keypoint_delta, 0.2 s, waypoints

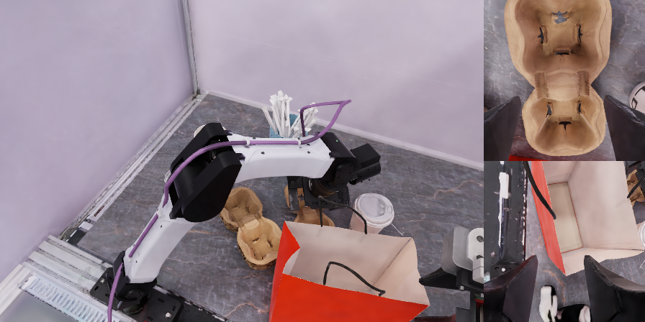R 246 432 141, -68 61 40, 39 -16 91, 50. L 177 652 439, -2 88 47, 100 -2 6, 85. Camera 733, 0 74 67, 100 0 0

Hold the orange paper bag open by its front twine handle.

R500500500502499504498501496 L502491496496509490487502484
